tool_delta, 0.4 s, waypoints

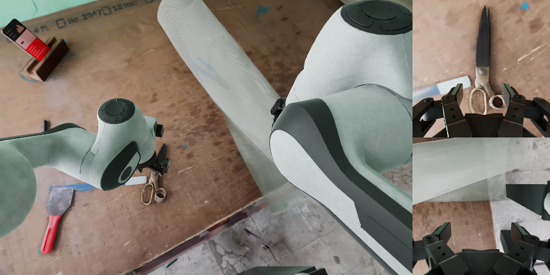R 179 492 231, 2 100 2, 33 2 -94, 85. L -164 734 264, 1 100 -1, 99 -1 -16, 57. Camera 812, 1 89 46, 100 -1 0

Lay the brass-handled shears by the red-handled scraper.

L514500510502501496499
